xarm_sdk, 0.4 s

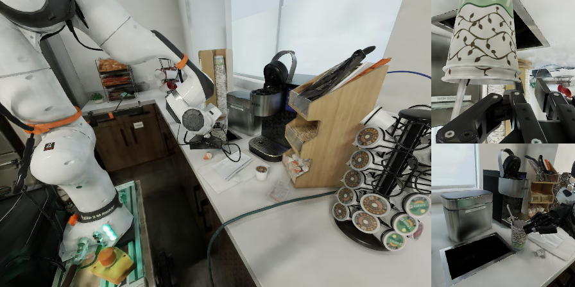R 487 206 133, 43 78 -45, -87 49 1, 21. Camera 203 -551 483, 34 81 -49, 90 -43 -8
arm.set_servo_cartesian([487.3, 206.3, 133.3, 178.2, 63.1, -121.2])
arm.set_gripper_position(206)

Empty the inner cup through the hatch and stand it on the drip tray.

arm.set_servo_cartesian([497.7, 209.5, 134.4, 177.3, 64.9, -121.5])
arm.set_gripper_position(215)
